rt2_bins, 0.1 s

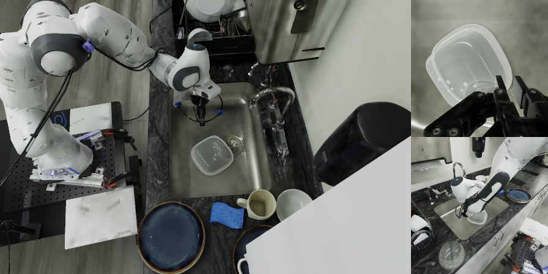R 554 47 -18, -2 -33 -94, 15 93 -33, 17. Camera 464 -521 974, 8 44 -89, 98 -20 -1

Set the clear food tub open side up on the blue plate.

0 128 130 124 126 130 129 205
